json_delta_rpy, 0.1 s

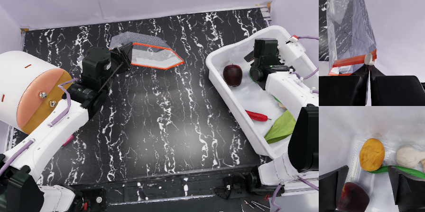R 415 -413 89, 50 -62 -60, -84 -52 -16, 84. L 445 81 240, 89 -22 -39, 45 28 85, 1. Camera 17 10 825, 35 -2 -94, -9 -100 -1

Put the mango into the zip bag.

{"right": {"position": {"x": 1.2, "y": -1.6, "z": -4.4}, "grip": 1.00}, "left": {"grip": 0.00}}
